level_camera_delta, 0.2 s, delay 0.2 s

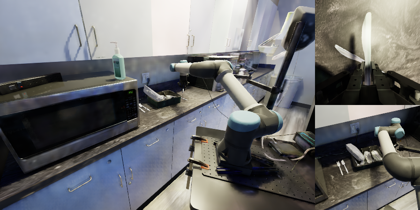R 284 421 1350, 7 100 -4, 95 -8 -30, 10. Camera 519, 0 41 91, 100 0 0

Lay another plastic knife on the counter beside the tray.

R516561498502403497490
